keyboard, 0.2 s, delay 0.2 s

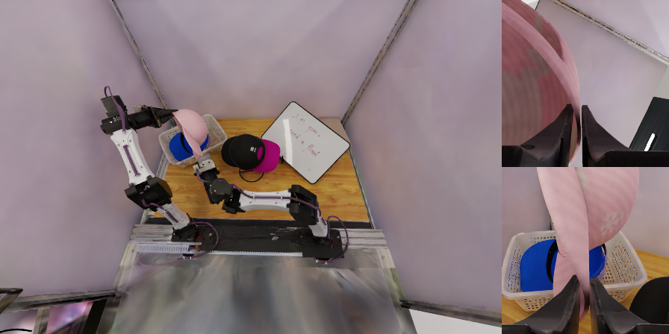R -203 621 417, -39 -21 90, 92 -3 39, 6. L -313 516 566, 67 27 69, -9 -89 44, 4. Camera 953, -1 86 51, 100 2 0

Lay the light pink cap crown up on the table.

R> d1 x6 L> a2 q1 z26
